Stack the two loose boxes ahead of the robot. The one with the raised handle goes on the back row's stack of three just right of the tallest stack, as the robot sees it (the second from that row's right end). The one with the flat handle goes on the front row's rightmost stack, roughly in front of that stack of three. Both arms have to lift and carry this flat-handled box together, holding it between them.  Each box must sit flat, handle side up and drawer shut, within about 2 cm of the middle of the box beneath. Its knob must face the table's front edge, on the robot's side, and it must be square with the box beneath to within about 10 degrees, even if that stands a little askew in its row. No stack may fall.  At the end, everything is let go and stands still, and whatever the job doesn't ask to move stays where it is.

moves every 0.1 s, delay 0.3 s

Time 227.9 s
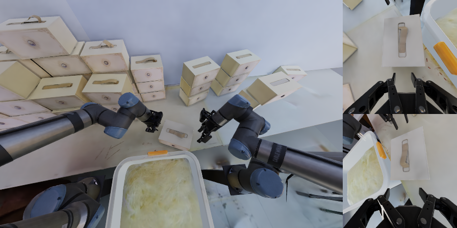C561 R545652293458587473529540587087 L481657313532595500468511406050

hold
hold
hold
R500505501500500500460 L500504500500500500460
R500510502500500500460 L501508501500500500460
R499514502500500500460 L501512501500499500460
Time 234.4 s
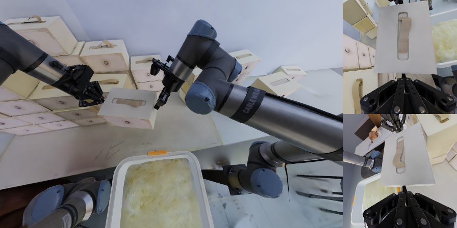C561 R481591312449580468508541591000 L422592317531595507493510401000

R439436516500495507500 L444436501500493499500
R446445513500496505500 L452445502500495499500
R454453509500498504500 L460453503500497499500
R468467506 L474467502
R479479503 L485479501
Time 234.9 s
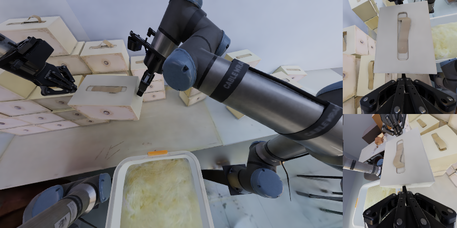C561 R464574317445576466500541591000 L405574318530595510501510401000

R488488501 L493488501
R493494500 L498493500
R496496499 L501496500
R497498499 L502498500
R497498499 L503498500
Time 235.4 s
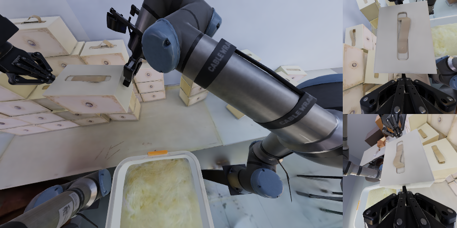C561 R457566319444575466499541591000 L398567318530595510502510401000

R497498499 L503499500
R497498499 L503499500
R495500503 L500500504
R492501508 L498501509
R490503513 L495502513
R488504516500500502500 L493503517
R487504518500500503500 L492504518
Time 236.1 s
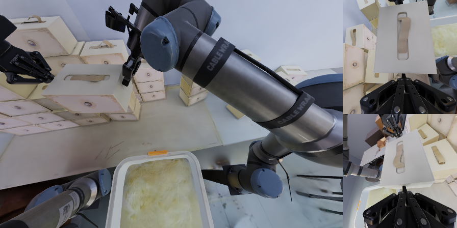C561 R456566319444575466499541591000 L397567319530595510502510401000

R486504519500501504500 L492504519
R486504520500501505500 L491504520
R486504520500502506500 L491504520
R486504520500502506500 L491504520
R486504520500502506500 L491504520
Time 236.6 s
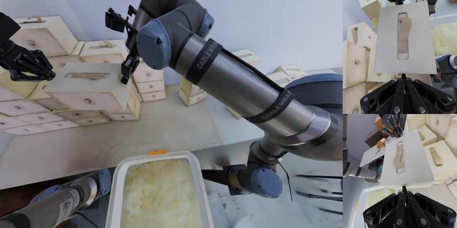C561 R453568325443574466499541591000 L394568324530595510502510401000

R486505520500502506500 L491504520
R486505520500502506500 L491504521
R486505520500502506500 L491504521
R486504520500502506500 L492504521
R486504520500502506500 L492504521
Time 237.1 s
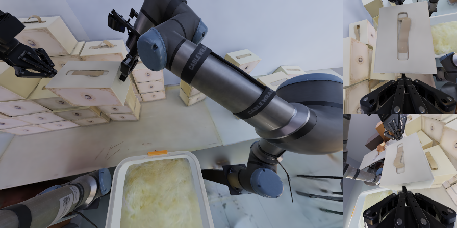C561 R449570331438571467498541591000 L391570330530595510502510401000

R486504520500502506500 L492504520
R486504520500502506500 L491505520
R486504520500502506500 L491505520
R486504520500502506500 L491505520
R486504520500502506500 L491504520
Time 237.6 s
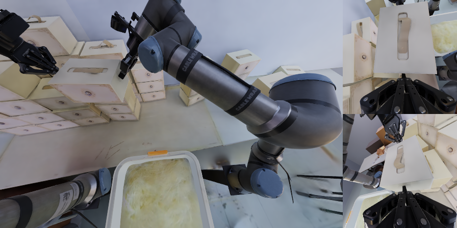C561 R445571337433567468498541591000 L387571336530595510502510401000

R486505520500502505500 L491504520
R486505520500502505500 L491504520
R486505520500502505500 L492504521
R486504520500502506500 L492504521
R486504519501502505500 L492504521
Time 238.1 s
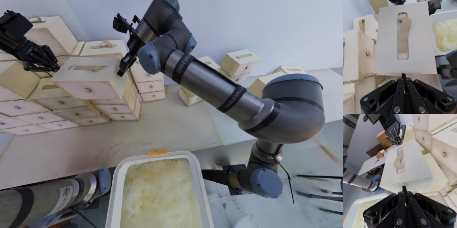C561 R441573343429564470498541591000 L383573342530595510502510401000

R486504519501502505500 L492504520
R486504519501502504500 L491505520
R486504519500501504500 L492505520
R487505519 L492505520
R487505519 L492506520
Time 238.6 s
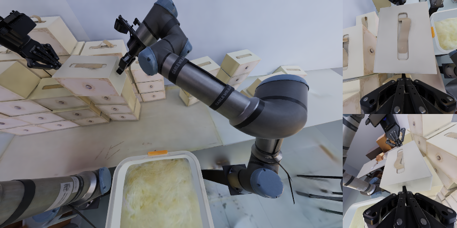C561 R438575349426561472498541591000 L380575349530595510503510401000

R488507519 L493507520
R489509519 L493509519
R490511518 L495511519
R491512518 L495512518
R492514515 L497513516
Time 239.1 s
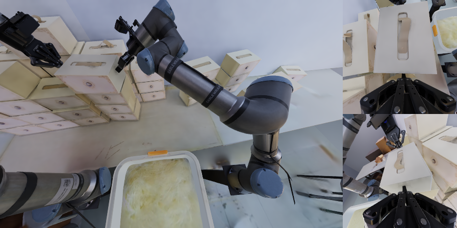C561 R434577355424559472498541591000 L376577355530595510503510401000

R493514513 L498514514
R495514509 L500513510
R496513506 L501513507
R502508504 L498510504
R508505502 L493506502
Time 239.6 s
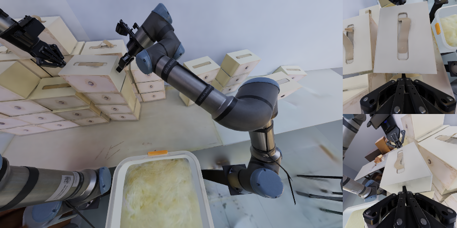C561 R432581360424559472498541591000 L374581359530595510503510401000

R512496501500500500540 L490497500500500499540
R516486500501500500540 L486488499500500499540
R519471495501500500540 L483474493500500500540
R521460489501500500540 L482462488500500500540
R521452482500500501540 L482454481500500500540
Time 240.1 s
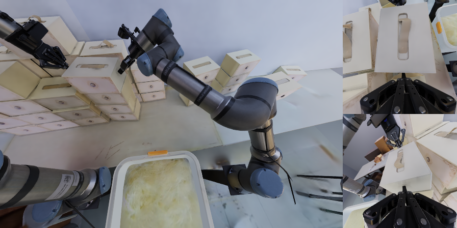C561 R433583361424559472498541591001 L372583360531595510502510401000

R520447477500500501540 L482449475500500500540
R518451477500500501540 L485454475500500500540
R515457478500500500540 L487459476500500500540
R510469483500500500535 L492471483500500500533
R507480489500500500521 L495481488501500500518
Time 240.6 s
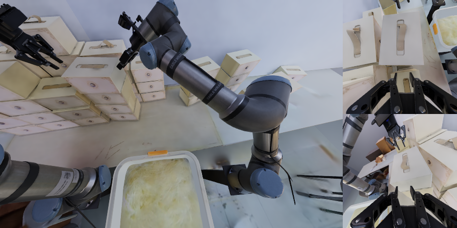C561 R439571356424559472498541591052 L367571356531595510502510401054

R504487494501501500509 L498489493501500500508
R502491497501501500507 L499494496501500500507
R501494499 L500496498
R501496499 L500497498
R501497500 L501498499
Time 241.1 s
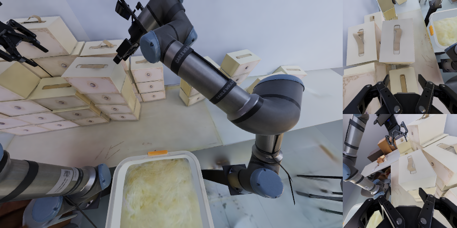C561 R442564352424559472498541591088 L365564352531594511503510401087

R500498500
hold
hold
hold
hold
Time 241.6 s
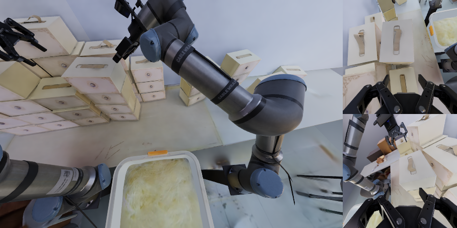C561 R442563352424559473499540591088 L365563352531594511503511401087

hold
hold
hold
hold
hold
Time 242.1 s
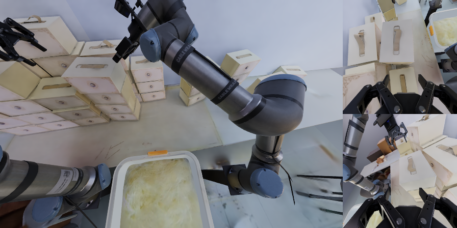C561 R442563352424559473499540592088 L365563352531594511503511401087

hold
hold
hold
hold
hold
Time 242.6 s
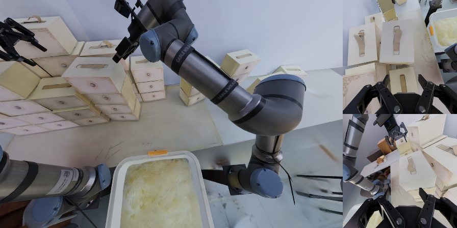C561 R442564352424559473498540591088 L365563352531594511503511401087

done
